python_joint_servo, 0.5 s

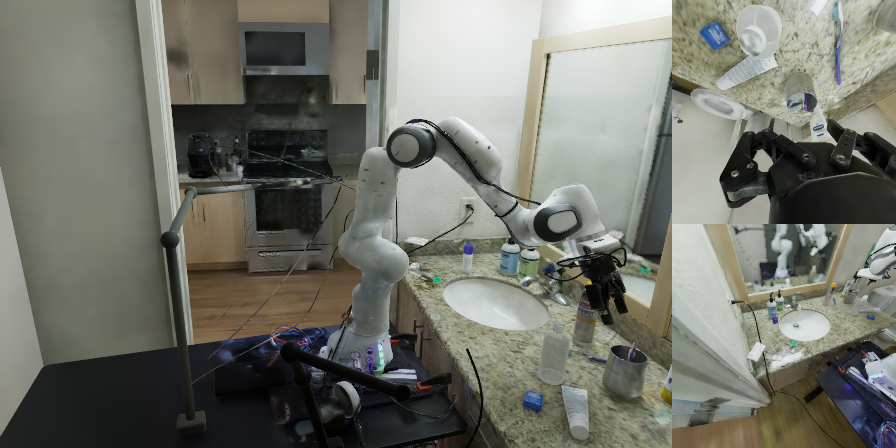R joints 17 4 -50 -128 -28 151 54, 508 -363 195, 18 -44 -88, 91 41 -2, 89. Camera -408 -1120 744, 25 92 -30, 97 -26 0
arm.servo_j([0.294, 0.068, -0.867, -2.228, -0.497, 2.638, 0.945])
arm.gripper.move(0.089)

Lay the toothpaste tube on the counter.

arm.servo_j([0.277, 0.143, -0.863, -2.207, -0.454, 2.707, 0.954])
